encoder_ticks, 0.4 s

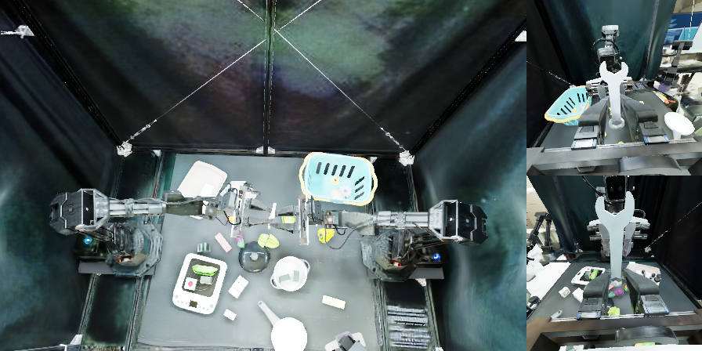R joints -13 -14 51 -22 -37 18, 46 -32 258, 0 100 -4, 100 0 -1, 19. L joints 13 -7 35 40 -32 -34, 47 -23 302, -11 -99 -4, -99 11 -1, 19. Camera -242 4 1248, 41 0 -91, 1 -100 1
1897,1888,2630,1803,1625,2247,19,2201,1968,2449,2504,1680,1662,19

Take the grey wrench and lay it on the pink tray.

1901,1890,2633,1814,1618,2240,40,2199,1971,2451,2497,1678,1664,0
